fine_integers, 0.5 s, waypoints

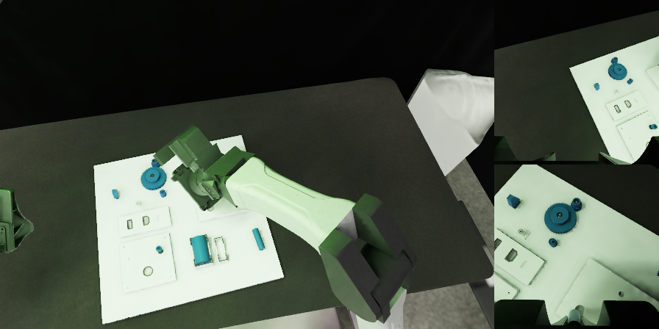R 377 20 83, 43 31 -85, 58 -81 0, 13. L 327 350 208, 64 -25 -72, -34 -94 2, 51. Camera 14 -4 827, 50 -9 -86, -19 -98 0
37724,2029,8321,-27324,-8783,-7882,1335,32687,34974,20754,27414,-4735,10960,5113

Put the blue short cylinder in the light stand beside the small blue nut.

27000,16166,9879,-25493,-13697,-5400,0,32689,34974,20758,27405,-4752,10981,5057
